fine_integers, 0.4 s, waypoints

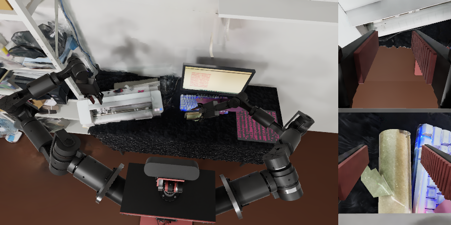R 511 -126 73, 17 54 -82, 93 18 31, 63. L 442 483 261, 0 0 -100, -1 -100 0, 40. Camera -160 6 1352, 46 3 -89, 9 -100 2
51133,-12638,7346,-17044,-22503,-8236,6317,44156,48310,26147,-31393,115,-72,3951

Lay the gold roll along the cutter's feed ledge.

51939,-10435,2800,-17092,-22450,-8220,6386,44158,48315,26124,-31387,105,-70,4038
